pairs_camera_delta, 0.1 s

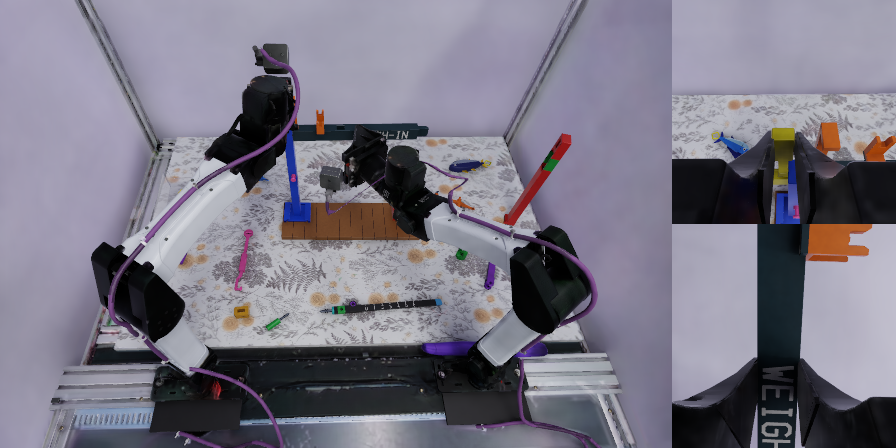R 46 -194 843, -59 -66 47, -1 -58 -82, 28. L -117 -245 785, -3 -72 69, 100 0 4, 15. Camera 899, 2 -57 -82

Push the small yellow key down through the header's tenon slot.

R: position x=+0 y=+0 z=+0 grip=-28 | L: position x=+0 y=+4 z=+0 rotation rx=+0.5 ry=+0.3 rz=+0.0 grip=-15
